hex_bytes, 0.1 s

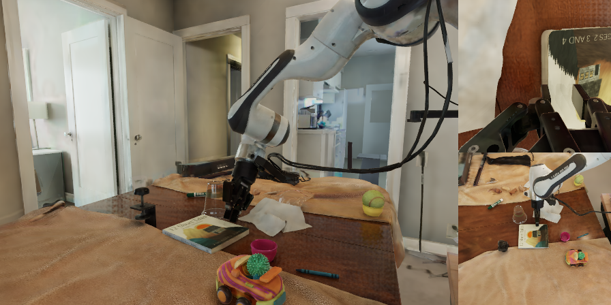R 4 281 737, -31 86 -40, -55 -51 -66, 30. Camera 315, 0 12 99, 100 1 0

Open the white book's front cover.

800800800800800800A79
